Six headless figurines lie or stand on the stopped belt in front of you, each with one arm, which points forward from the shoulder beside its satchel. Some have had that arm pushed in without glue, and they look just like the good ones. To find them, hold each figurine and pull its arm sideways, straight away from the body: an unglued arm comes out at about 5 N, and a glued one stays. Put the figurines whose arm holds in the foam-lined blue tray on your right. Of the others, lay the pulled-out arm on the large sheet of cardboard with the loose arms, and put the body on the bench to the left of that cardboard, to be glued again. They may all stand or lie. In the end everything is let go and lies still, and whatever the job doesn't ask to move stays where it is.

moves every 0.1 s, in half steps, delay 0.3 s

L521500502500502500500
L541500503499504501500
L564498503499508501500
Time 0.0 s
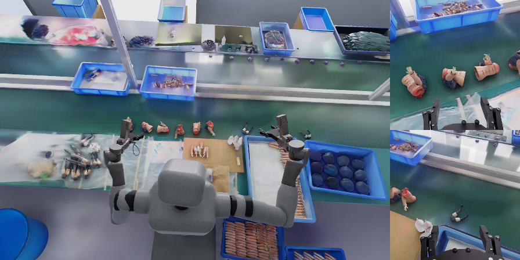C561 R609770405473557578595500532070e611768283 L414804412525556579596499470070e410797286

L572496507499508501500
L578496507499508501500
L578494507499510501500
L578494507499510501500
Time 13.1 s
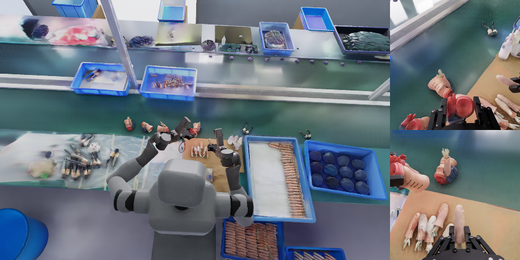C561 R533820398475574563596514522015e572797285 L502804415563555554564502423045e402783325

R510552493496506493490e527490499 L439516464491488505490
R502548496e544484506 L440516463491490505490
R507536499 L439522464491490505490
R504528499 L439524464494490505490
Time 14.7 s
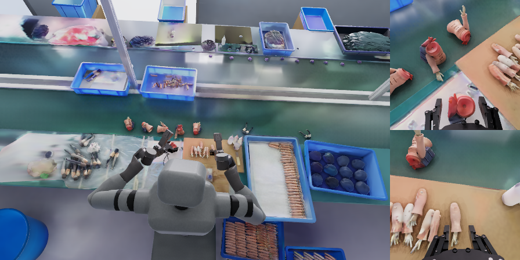C561 R540825393494579561599500511032e585792287 L472820398547567557578499437066e385780302

R499444499e524486532 L492450494
R504450502 L493442493e484482509
R501472501 L495436494e484480512
R500488503e535478517 L493440498
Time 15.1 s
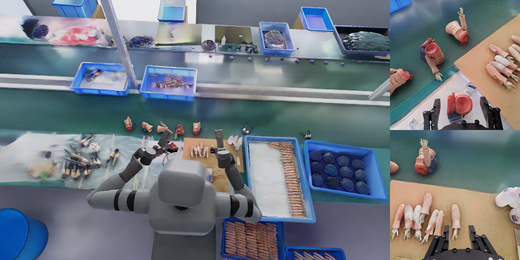C561 R540813391493579561599501511032e582793290 L472817397547568557577499437069e384779302

Re550470519 L496458501
R504500499 L496464501
L497466500e484476518
Re536474515 L500464503e479470522
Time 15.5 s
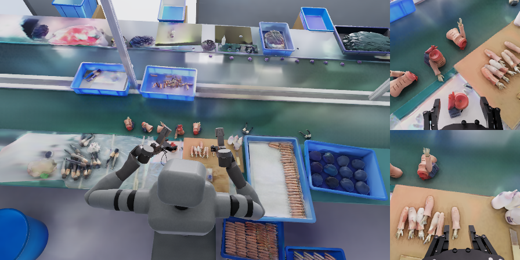C561 R540808391493579562599501510032e586791293 L470806395547568556577499437069e382777304

Re549464520 L497472503
R506500500 L500478500
L499482501e485476514
Re539466518 L499482501e480468516
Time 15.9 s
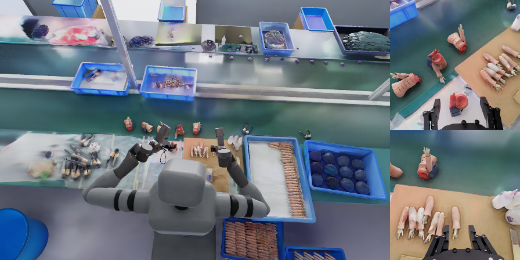C561 R540808391494579562599500511032e592787296 L470800395547568557578499437069e380773307

Re549456523 L496484501
R507500502 L500484500
R500500500 L500486500
Re525474515 L500490503e488476511
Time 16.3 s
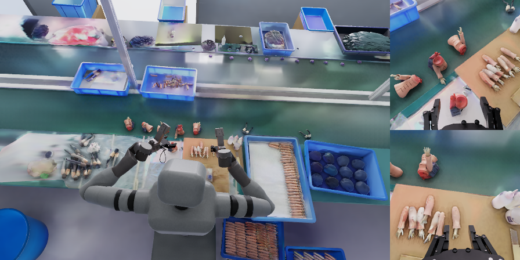C561 R540808391493579561599500511032e596784297 L470797395547568557578499437069e378770309

Re526474514 L501494501e487478509
R504500502
hold
hold
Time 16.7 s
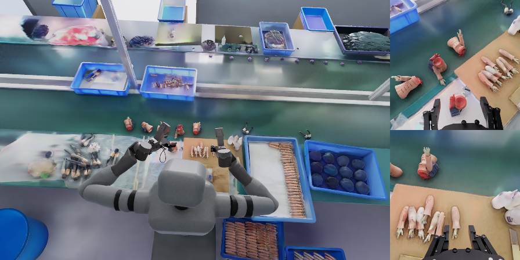C561 R540808391493579561599500511032e599780299 L470795395547567557578499437069e377768310

L481504506496496498500
L464510514493490498500
L443516526493486498500
L435520528492486500500e476464489
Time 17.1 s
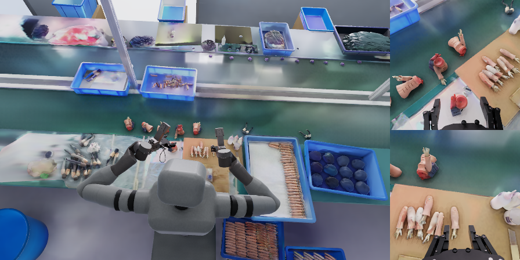C561 R540808391493579562599500511032e601779300 L469795395547568557578499437069e376766310

L430522530490484501500e476460492
L433520530492484500500
L433520530492484500500
L431520529490484498500
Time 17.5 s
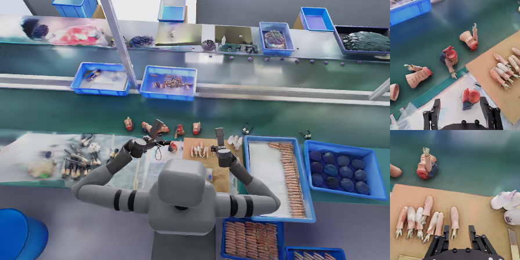C561 R540808391493579562599500511032e601778300 L459798399543570556583494444069e373762308

L431520529490484498500
L431522529492484500500
L433522528490484498500
L433522528489484500500
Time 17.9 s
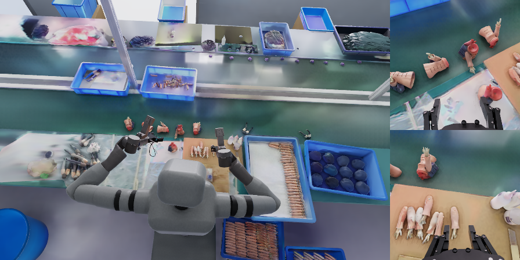C561 R540808391493579561599500511032e601778300 L446802405538574556588490454069e370757307

L431520529489484500500
L434516532490484498500e497486508
L435516530492484497500e497486508
L430518530492484500500
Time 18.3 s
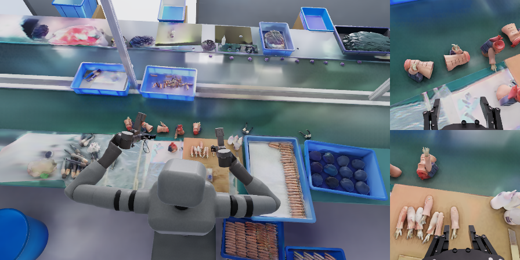C561 R540808391493579561599500511032e601778300 L433807410532578554593487465069e369756306

L433520528492484500500
L437520529490484498500
L438520528490486498500
L437518529492486497500
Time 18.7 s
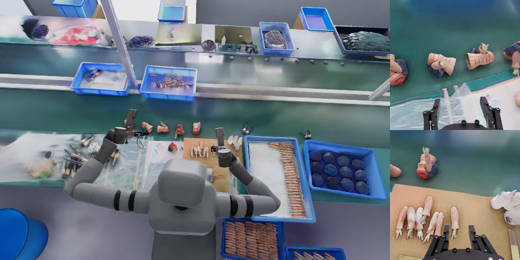C561 R540808391493579561599500511032e601778300 L419810416527581552596484476069e369754308

L435518530492484497500e505492523
L434520529490484498500e506492527
L438516528492486500500
L448514524493488498500
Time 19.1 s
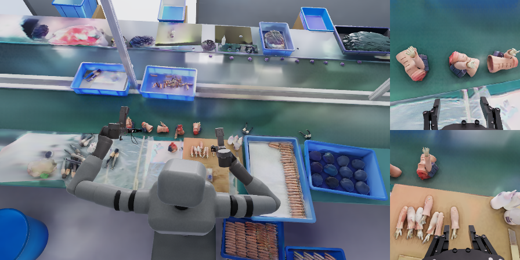C561 R540808391493579561599500511032e601778300 L406815421523584549597481487069e371756312

L463512519494490497500
L470510515496492498500
L476508512496494498500e501484518
L480506511497494500500e499478517
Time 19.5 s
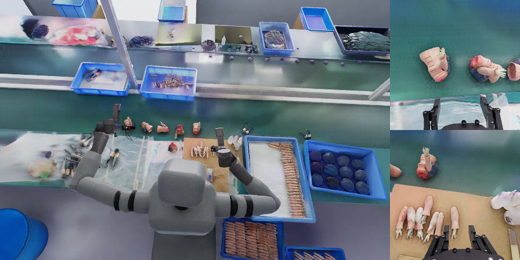C561 R540808391493579561599500511032e601778300 L395818426519587546598480498069e372755316

L477504511497496503500
L484502507
L489502505499496499500
L490504504
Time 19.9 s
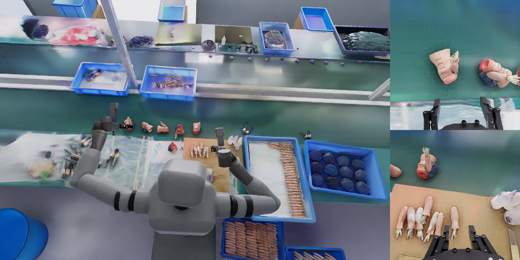C561 R540808391493579561599500511032e601778300 L390819428517588545598479502069e373753319

L489504505497498500500e500486511
L490504507497498500500e500482514
L489500505
L494500503
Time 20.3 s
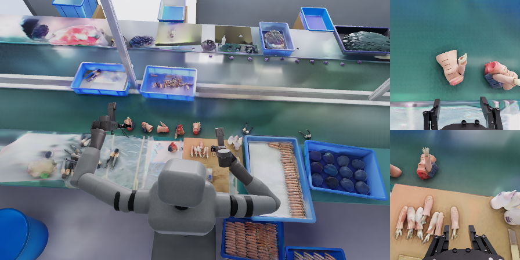C561 R540808391493579561599500511032e601778300 L387820429517588544598479505069e373753321

hold
hold
hold
L504518507500498511500
